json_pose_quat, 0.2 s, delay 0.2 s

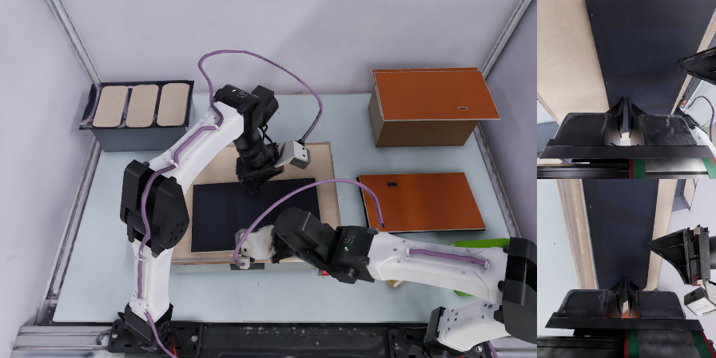R 214 31 158, 55 55 -63, 72 7 69, 5. L 306 95 150, -16 -31 -94, -98 -6 19, 5. Camera -169 34 937, 54 3 -84, 4 -100 -2
{"right": {"position": [0.214, 0.031, 0.158], "rotation": [0.069, 0.532, 0.729, 0.426], "gripper": 0.005}, "left": {"position": [0.306, 0.095, 0.150], "rotation": [0.173, 0.725, -0.665, 0.047], "gripper": 0.005}}

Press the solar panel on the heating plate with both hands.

{"right": {"position": [0.214, 0.031, 0.136], "rotation": [0.068, 0.532, 0.730, 0.425], "gripper": 0.004}, "left": {"position": [0.305, 0.095, 0.137], "rotation": [0.171, 0.725, -0.665, 0.054], "gripper": 0.004}}
